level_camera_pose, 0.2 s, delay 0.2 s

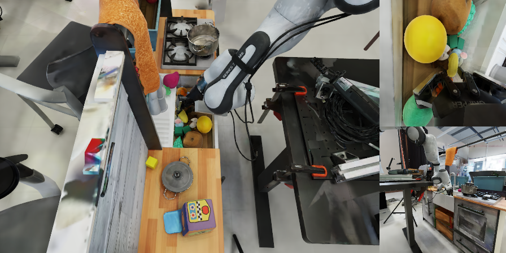R -18 855 504, -50 86 -8, -84 -51 -18, 43. Camera 786, 1 89 46, 100 -1 0
R496714376450586492416449482043

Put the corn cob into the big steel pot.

R496714376450586491416449483002
